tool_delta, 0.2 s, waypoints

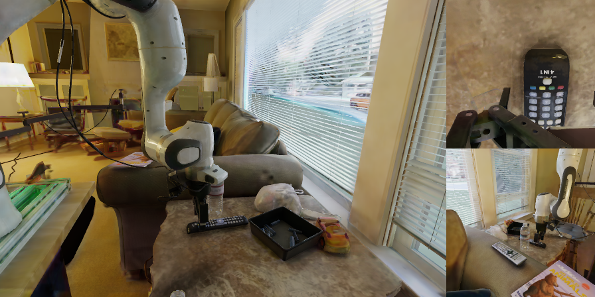R -68 455 655, 0 100 0, -28 0 96, 88. Camera 483, 1 28 96, 100 -2 0

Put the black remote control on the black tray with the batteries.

R499501512500500500500
